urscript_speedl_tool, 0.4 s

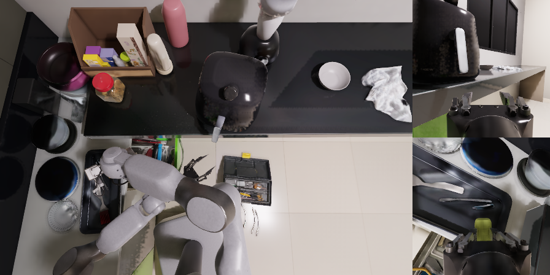R -430 883 83, -48 87 8, -40 -30 86, 24. L 17 859 89, 81 -2 58, 58 -5 -81, 57. Camera 863, 0 98 22, 100 0 0

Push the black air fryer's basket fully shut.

speedl(in_tool([0.006, -0.027, 0.131, -0.01, 0.07, 0.12]), a=5) # right
rq_move(255) # right
speedl(in_tool([0.000, 0.001, 0.000, 0.00, 0.00, 0.00]), a=5) # left
rq_move(88) # left
